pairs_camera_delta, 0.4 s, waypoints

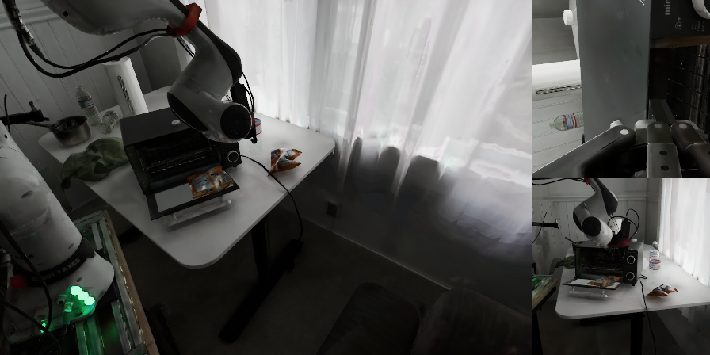R -192 -163 873, -38 -16 91, 24 94 26, 0. Camera 647, -6 -77 -63

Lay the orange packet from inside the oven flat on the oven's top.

position x=-29 y=+78 z=+20 rotation rx=-23.6 ry=+8.6 rz=-8.7
